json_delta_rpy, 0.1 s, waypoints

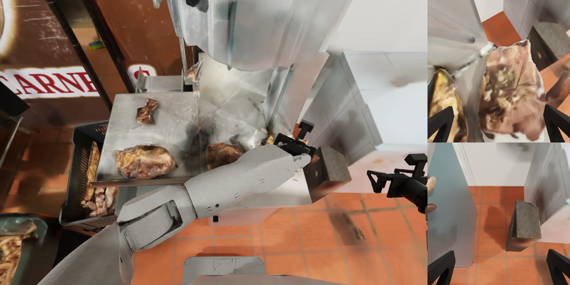R 413 -500 233, 76 3 -65, 4 -100 0, 89. L 532 -237 187, 51 -32 -80, -52 -85 1, 88. Base. Head 0 61. Camera 160 59 890, 49 0 -87, 0 -100 0

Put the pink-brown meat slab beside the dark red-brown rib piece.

{"right": {"position": {"x": 0.1, "y": 0.7, "z": 0.8}, "rotation": {"roll": -0.3, "pitch": 0.5, "yaw": -0.5}}, "left": {"position": {"x": -5.4, "y": -29.7, "z": 6.4}, "rotation": {"roll": -0.4, "pitch": 0.1, "yaw": -1.4}, "grip": 1.00}, "base": {"forward": -0.2, "left": 0.0, "turn_left": 0.0}}
